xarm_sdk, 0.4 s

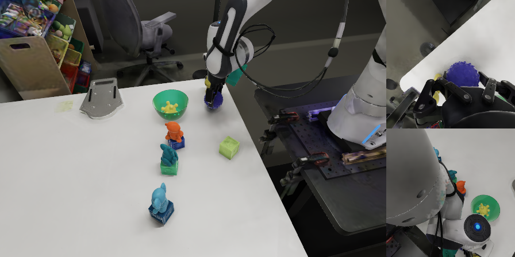R 349 -358 38, -1 2 -100, 65 76 1, 87. Camera 611 400 726, -14 -66 -74, -98 21 0
arm.set_servo_cartesian([349.0, -357.9, 38.1, 179.6, -1.0, 139.7])
arm.set_gripper_position(840)

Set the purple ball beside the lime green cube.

arm.set_servo_cartesian([353.4, -363.4, 32.0, 179.9, -0.1, 139.7])
arm.set_gripper_position(846)
